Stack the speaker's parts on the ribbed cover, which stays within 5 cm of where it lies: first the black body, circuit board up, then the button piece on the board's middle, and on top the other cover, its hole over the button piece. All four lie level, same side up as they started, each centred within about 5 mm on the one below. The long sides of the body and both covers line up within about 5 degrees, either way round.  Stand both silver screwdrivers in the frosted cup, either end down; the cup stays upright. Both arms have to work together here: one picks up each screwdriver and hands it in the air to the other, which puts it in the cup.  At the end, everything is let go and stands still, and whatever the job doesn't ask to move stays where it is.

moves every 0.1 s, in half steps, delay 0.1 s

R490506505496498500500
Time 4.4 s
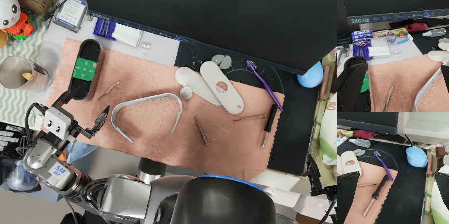C586 R591645238485529594599507514082e562650178 L457647270554527580583498444082e459657206

R480512509492496500500
R453528519480492499487
R433542526472488498487e495488480
R402560536460482496477e503488484
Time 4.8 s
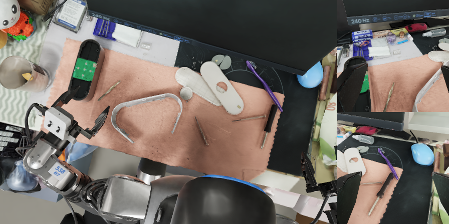C586 R586648240482535592598509516073e563649177 L457647270554527580583498444082e459657206

R380570543454478497483
R362574538450476497479
R351580523446474503487
R334576504449474511486
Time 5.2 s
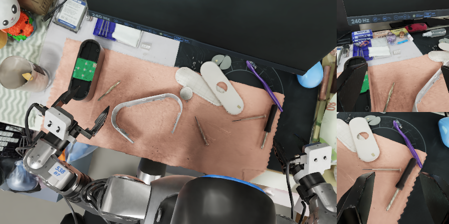C586 R566662248475565572596509525043e572643178 L457647270554527580583498444082e459657206

R335572487448478509492
R346576463444478505491e511556624
R359576450444478503495e483560615
R387568446450480501495
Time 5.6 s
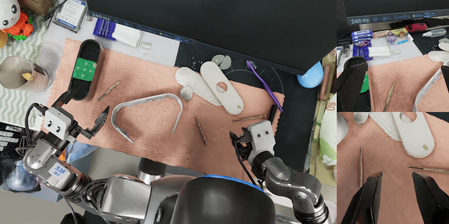C586 R543671249467577554593518532032e581644193 L457647270554527580583498444082e459657206

R409554455460484500500
R438538469472490500500
R459524480482492499500
R481512489490496501500e501498520
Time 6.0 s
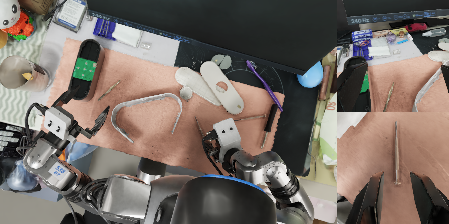C586 R528681243464587532591524535029e576650205 L457647270554527580583498444082e459657206

R490502495e507494512
R494498498
R492496500
R494496502
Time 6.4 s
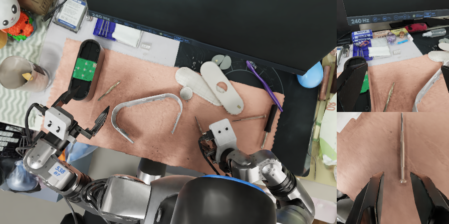C586 R527682242464588530590525535029e577650206 L457647270554527580583498444082e459657206

R494494502
R496496502
R498496502
hold
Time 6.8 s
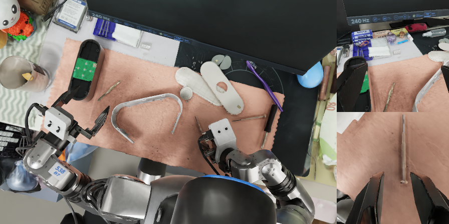C586 R526681242463588530590526535029e577650206 L457647270554527580583498444082e459657206

hold
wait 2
R500508504500498500495
R501516510500496500495
R503534518500496498494
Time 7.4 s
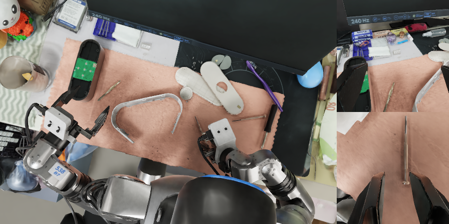C586 R526682242461587529589527537025e576650207 L457647270554527580583498444082e459656206

R505546520500496496500 Le491488478
R507542514 Le489484475
R508534506
R504520498500500498480 L502496502
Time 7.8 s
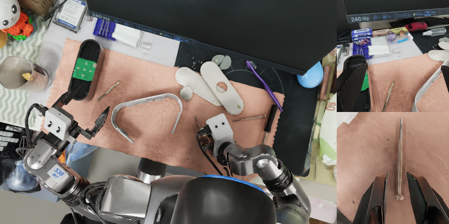C586 R526688245462587530589526538021e575651207 L457647270554527579583498444082e458655203

R502512498500500498480
R502506498498500498492
R502506496498500498494
R504506496498500498494
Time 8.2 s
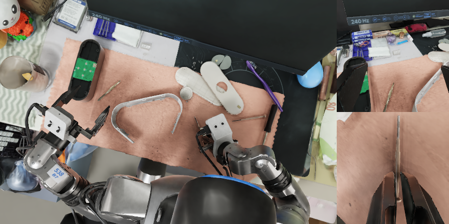C586 R526688245461587530589526538007e575651206 L457647270554527580583498444082e458655203

R504506496498500498494
R504506496
R504506496
R504504496
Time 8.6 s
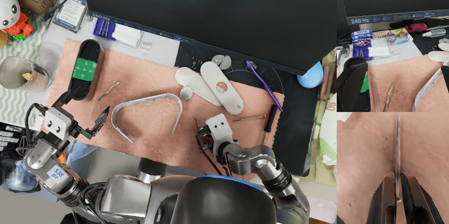C586 R526688245461587530589526538007e575651207 L457647270554527580583498444082e458655203

R504504496
R504492496
R504478498
R495446510508490502494 L504500502496504494494e487488491
R482414527520480507494 L510500501493506488494e481484491
R465396550541462512494 L526498503482514473480
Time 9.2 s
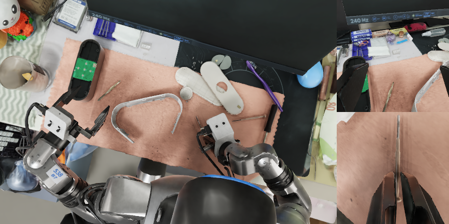C586 R526682247462587532587523543007e575650211 L458647270556528578582496442077e456653203

R454394565553448513494 L538496504474518459483
R438402576563440514494 L552496505463526446473
R431410582567440512494e488472573 L560496507454530435481
R425426584565446510494e490466567 L562496506452532433482
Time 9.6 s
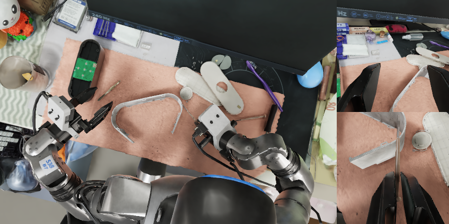C586 R515665258441570540564511576007e575646224 L466646271574523564567464435043e451651208

R417436585565448510494 L562496502452532433490
R418450571553456511494 L562498506461526446492
R427458560547462509494 L563498512470522460500e511512543
R448468543533474508494 L551500515483512479500e512510529
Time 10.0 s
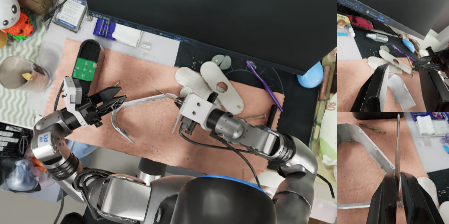C586 R503658269428556541542489590007e573641233 L476646273587511548542434438032e450652216

R464472532524482507494 L539502512491506488500
R479476519516492505494 L522498507
R489478513512496505494 L512498503
R492478508508498506494 L504496502
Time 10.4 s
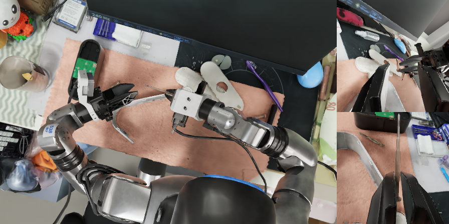C586 R498657273423551539534480592007e572639236 L482647274589508544536428441031e452653220

R494478508506498506494 L504496502
R497480510506500504494 L504494502
R497480510506500504494 L502494502
R498482508506500504494
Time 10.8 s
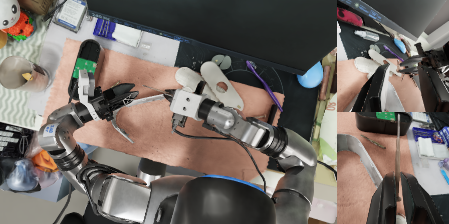C586 R498656273422550538533480592007e572639236 L482647274590508544535428441031e452654220

R498486506
R498492502
R498496502
hold
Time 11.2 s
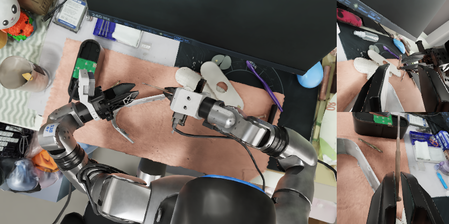C586 R497654274422548540533478592007e572638236 L482646275590507544535428440031e452654220

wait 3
L508502504
L517504509502500502500
L533508514504500504493
L545512517504502506493
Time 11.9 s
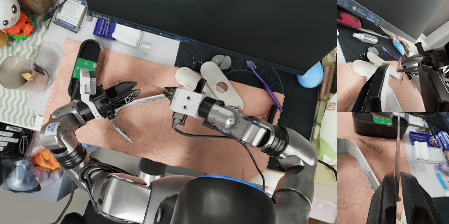C586 R497654274422548540533478592007e572638236 L484646276590506544534428439029e453655221

L539512516502502506492e510506507
L529512512500502506495e500500502
L518504503500502502478
L510502501500500500480
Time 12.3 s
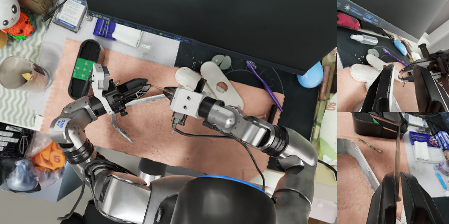C586 R497654274422548540533478592007e572638236 L490647278590507543536430438014e455656223

L504502500500502500493
L504500498e485490491
L504500498e485492491
L506500498
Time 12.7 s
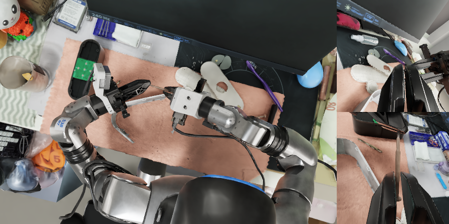C586 R497654274422548540533478592007e572638236 L490648279590507544536430438002e455656223

L504500498
L504500498
hold
hold
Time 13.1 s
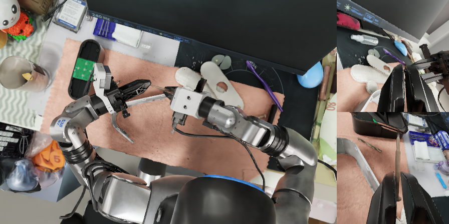C586 R498654274422548540533478592007e572638236 L490648279590507544536430438002e454655222

hold
hold
R500498498500500500518
R500498498500500500518
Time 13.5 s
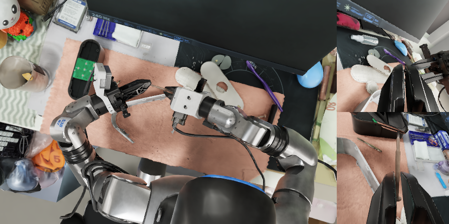C586 R498654274422548540533478592009e572638236 L490648278590507543535430438002e454655222

R500500498500500500513
L494504506
R512496495 L484496507e480484493
R522490491 L476490509e470478494
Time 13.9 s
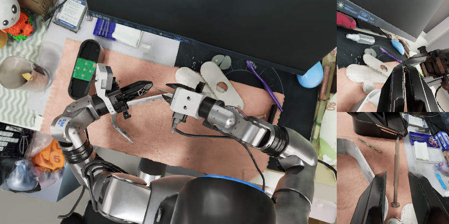C586 R497654274422547540533477592024e572638236 L491647278591507542534430437002e453655222

R551498481496496492500 L450480509498488506498
R577512476491490484500 L429476512499478512498
R607534472487482475500 L391480512496456528498
R618546467482474471500 L368486512492442539498
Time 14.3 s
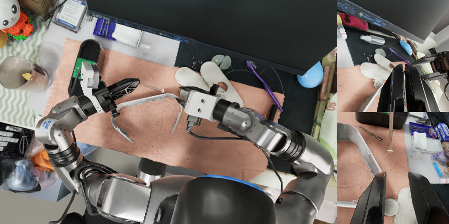C586 R511655270425556534527479594024e581633231 L479645280584517552549433444002e447648219

R632556468482472467500 L354488508491432545498e463452456
R639564470482472463500 L350488507491432547498e463446452
R643566470482470463500e527476452 L350484509495430544498
R646566470482470461500e518486463 L349476515499430546498
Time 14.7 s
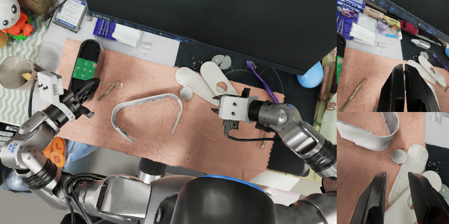C586 R534665265434574515506485599024e590625222 L453645281549543576583450475002e441641214

R645562474484474463500 L346480509495430548498
R643556480486476463500 L344486505491430549498e483456479
R621552477486480469500 L350488503493432545498e485460481
R605546478486484471500 L358484504496436542498
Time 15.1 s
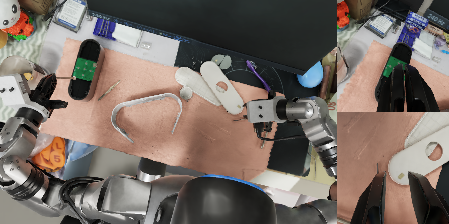C586 R557675261449586499488494599024e592623219 L427644281500556583596478515002e438635212

R575530484491490478500 L382484505498446536498
R553520489493494484500 L396490500494452532498
R530510492496498492500 L426492498495466522498
R518506497 L446492497499476516498
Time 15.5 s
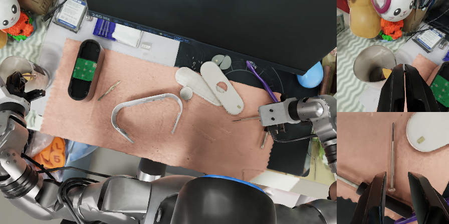C586 R566679259458590493481499598024e592623219 L411642282469555577592496539002e437632212

R512504497 L468494496501486510498
R510502497 L480492497502492506498
R510502497 L488494497502494504498
R510502497 L488494499
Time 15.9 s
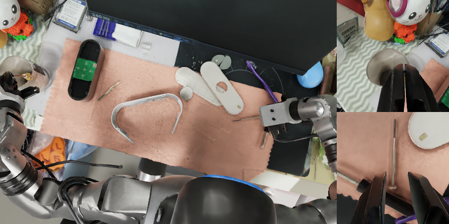C586 R566680259458590492481499598024e592623219 L408642282464555576590499543002e437632213

R510500497 L490494499
R506500498 L490494497
L492494496
L494494498
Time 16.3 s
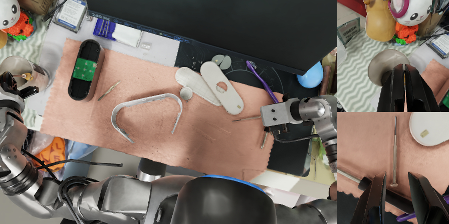C586 R567680259459591492482500598024e592623219 L408642282463554576590500544002e437632213

L496496498
hold
hold
hold
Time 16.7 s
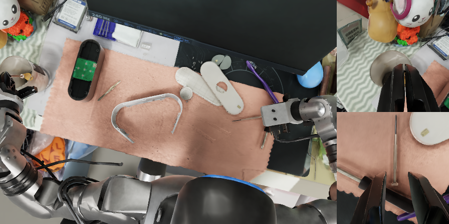C586 R567680259459591492482500598024e592623219 L407641281462554575589500545002e437632213

hold
R498510500 L490500507496500498498
R496522498 L481500511494500496498
R494540498 L455506525488500493498
R492552498 L436514536481500491498
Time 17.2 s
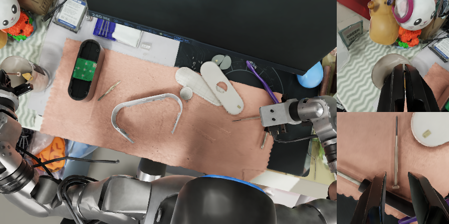C586 R566682258458590492483501598024e591624219 L405640283463555575589500545002e436629216

R496544498 L436560536471498486498
R502532498 L447610527463496480498
R502518500500500500477 L467634514465496482498
R500510500500500500477 L474632499467496488498
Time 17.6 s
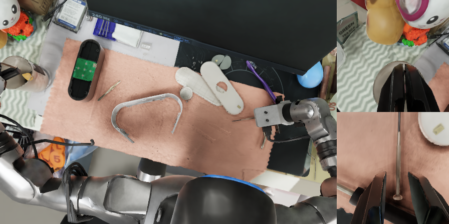C586 R566689258458591492483501598011e590628220 L396652292469570565590498544002e436619228

R500504500500500500490 L485616487476498493498
R500504500500500500493 L485594479480498503498
R500504500500500500493 L485566475484498505498
R500504500500500500494 L494534492494500502498
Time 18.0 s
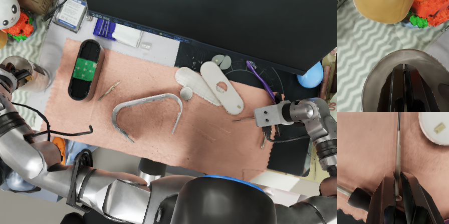C586 R566689258458590492482500598008e590628220 L395669291472577558589498546002e438622235

R498490498 L494514494
R498478498 L496510494
R474452505502504506494 L498502498498502502514
R449430513507510514494 L500502498498502502512
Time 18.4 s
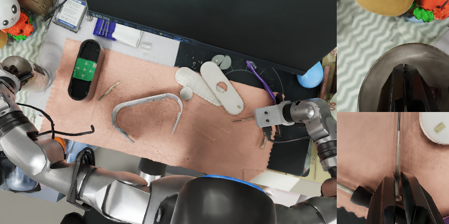C586 R565686258458591493484500599008e590627219 L394671291472577557589499546005e438624236

R401422524511516525494 L500502498498500502508
R366426532516522535494
R346430537518526541494 L502488496
R344428537518528541494 L506478492
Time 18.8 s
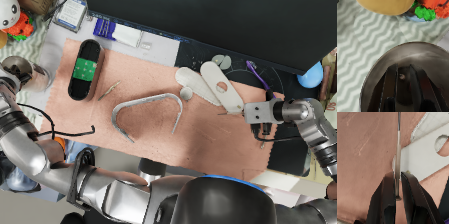C586 R549676262445584503494492600008e590626220 L394671290471577556589501546013e438623235

R346428537518528539494e462556534 L515450483500502498500
R350430535518528539494e446568543 L525422485506504496500
R362432534518528537494 L571414488517522479500
R376438535518528531494 L614414497530538462500
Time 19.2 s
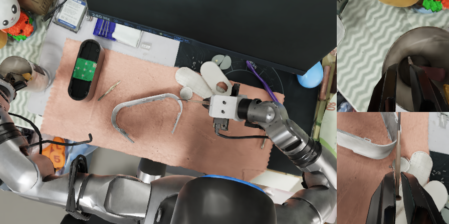C586 R520664268428566522514483598008e583635226 L395665283471580553589502545013e436619228

R393446528515524525494 L642422500537550452508
R411456523513520521494 L652434495539556448508
R443472515509514514494 L654450487535558446508
R461478510507508510494 L651460479531560448500e508534457
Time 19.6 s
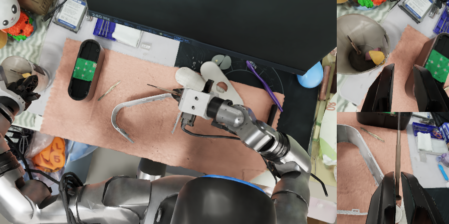C586 R499655273422549538532479593008e570643232 L422655281517568571593465511022e435621214

R482490505504504504494 L651462475531560448505e510538467
R490492501 L646468470529558448500
R496494500 L646472466527558448500
R496494498 L648470467527560446500
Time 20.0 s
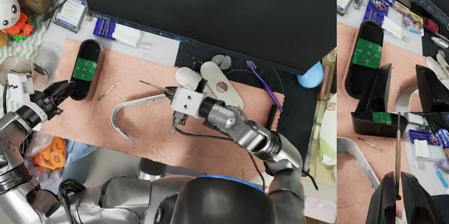C586 R498654274422548540534479592008e567645233 L445650278556546569577441477027e436627209

R494494498 L640472468525556450500
R494494498 L630476466523552453500
R496494498 L609484480516538465500
R496494498 L592490493511524475500
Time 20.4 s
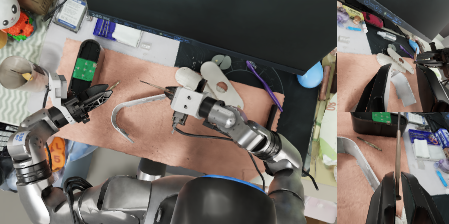C586 R498655274422548540534479592008e567645233 L469646274585515551545429446027e438634209

R496494498 L562496502503512488500
R498496500 L540500506500504494500
L520502503
L510498499
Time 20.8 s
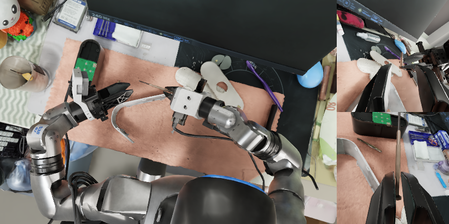C586 R498654274422548540534478592008e567644233 L480645275589508544536428440027e440638212

L504498496
L502496496
L502498496
hold
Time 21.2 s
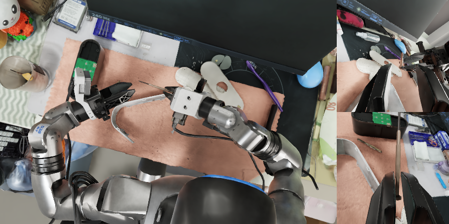C586 R497654274422548540534478592008e567644233 L480645275589508544536428441027e440639212

hold
hold
hold
hold
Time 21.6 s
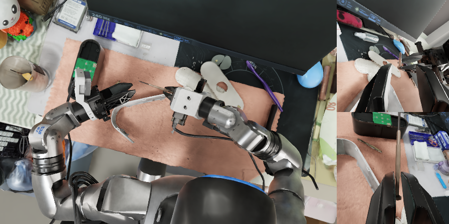C586 R497654274422548540534478592008e567644233 L481645275590507544535428440027e440639212

hold
L508500506498500498500
L517502511496500496500
L533506518492498494500
L545510521488498493500
L541508516490500495493
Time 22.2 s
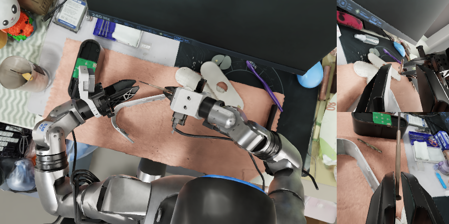C586 R497654274422548540534478592008e567644233 L485645278589506546535425443027e441641214

L533508510492502496493
L518506503496502498476
L510502499498502500479
L506502498500502500492
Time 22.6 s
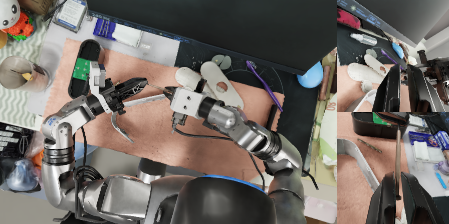C586 R497654274422548540534478592008e567644233 L488646279589507546534423446002e442643216

L506500498e508512506
L504500498e506512506
L504500498
L504500496
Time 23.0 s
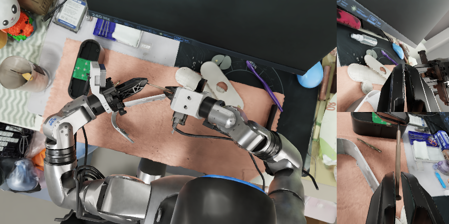C586 R498654274422548540534478591008e567644233 L488646280589506546534423446002e443644217

L504500498
L504500498
L504500498
hold
hold
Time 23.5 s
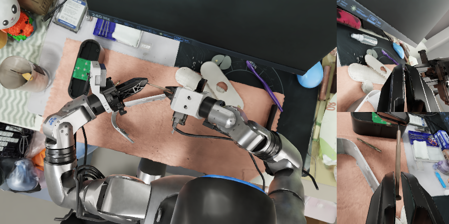C586 R498654274422548540534478591008e567644233 L488646280589507546534423445002e443644217

R498498498500498500517
R498498498500498500517
R500500500500500500513
R502504500 L494500506
R512498495 L482494509
